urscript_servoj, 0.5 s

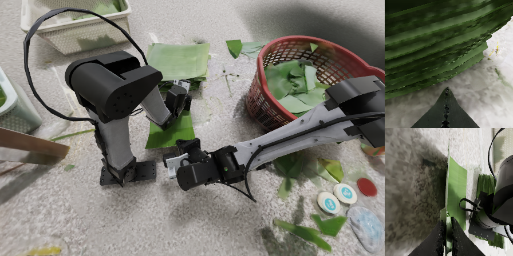R joints 102 73 21 -3 50 -24, 82 32 77, 69 50 -52, 58 5 81, 9. L joints -42 115 30 56 -17 -8, 343 -13 19, 81 -34 -47, -39 -92 0, 0. Camera -64 24 561, 38 -9 -92, -12 -99 5
servoj([1.7750, 1.2780, 0.3604, -0.0601, 0.8811, -0.4111]) # right
rq_move(231) # right
servoj([-0.7268, 2.0028, 0.5212, 0.9737, -0.3013, -0.1454]) # left
rq_move(255) # left

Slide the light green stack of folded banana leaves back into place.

servoj([1.7750, 1.2780, 0.3604, -0.0567, 0.8806, -0.4111]) # right
rq_move(255) # right
servoj([-0.6579, 2.0665, 0.5669, 1.0115, -0.3488, -0.1262]) # left
